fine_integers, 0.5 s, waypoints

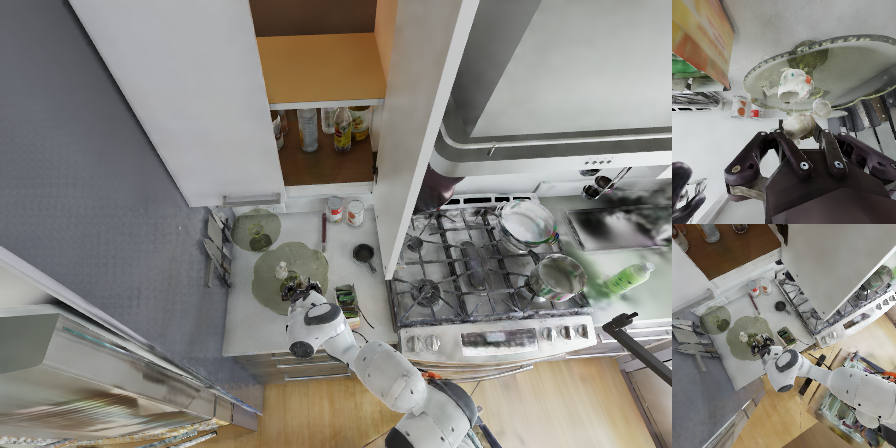R 698 77 194, 78 -33 -54, 39 92 1, 48. Camera 170 222 1407, 48 -26 -84, -48 -88 0
69751,7660,19392,4352,21044,-2263,4814

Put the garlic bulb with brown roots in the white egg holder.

68609,6813,19818,4421,20954,-2530,793
